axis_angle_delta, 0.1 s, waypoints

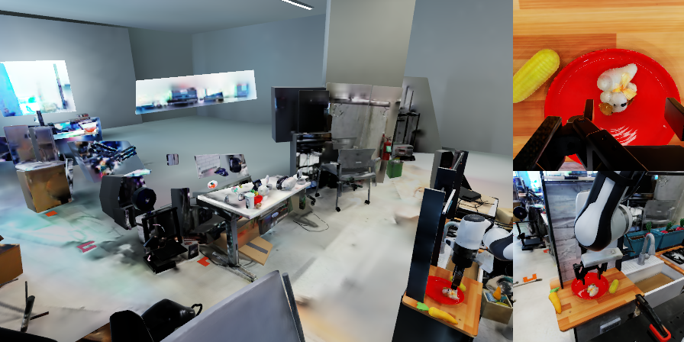R 576 190 86, 0 1 -100, -4 100 1, 69. Camera 553 1550 992, 65 -69 -33, -73 -69 0

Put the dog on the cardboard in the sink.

position: 0.0 -0.1 -0.2; rotation: -0.81 0.45 -0.37 0.6; gripper: 6.9
